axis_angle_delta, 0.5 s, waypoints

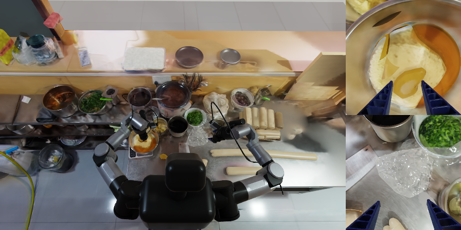R 430 -261 171, 31 47 -83, 81 -59 -4, 69. L 441 223 97, 4 -8 -100, -90 -43 -1, 43. Camera -88 37 1372, 49 -2 -87, 0 -100 2

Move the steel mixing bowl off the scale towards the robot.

right position: 0.0 0.0 0.0; rotation: -0.70 0.33 -0.63 0.1; gripper: 6.9
left position: 0.6 2.9 3.1; rotation: -0.24 0.29 0.93 10.1; gripper: 4.4
